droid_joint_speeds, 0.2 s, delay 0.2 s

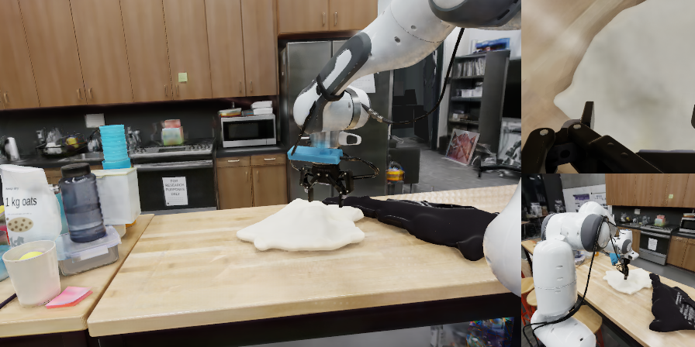R joints -2 8 7 -118 0 128 58, 574 54 111, 0 2 -100, 80 60 1, 89. Camera -229 449 431, 94 -25 -24, -27 -96 -6

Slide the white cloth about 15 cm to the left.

[0.01, 0.09, -0.01, 0.02, -0.03, 0.06, 0.02, 0.00]
